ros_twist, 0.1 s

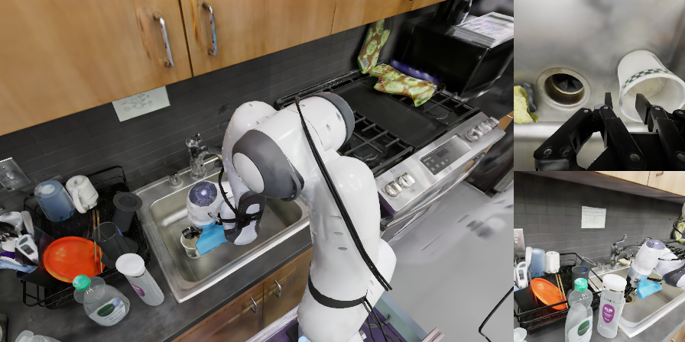R 469 146 91, 30 1 -95, -2 100 0, 37. Camera -93 278 972, 58 -37 -72, -54 -84 0

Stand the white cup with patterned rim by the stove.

twist: {linear: {x: 0.008, y: -0.002, z: -0.036}, angular: {x: 0.00, y: 0.00, z: 0.00}}
gripper: {position: 0.038}
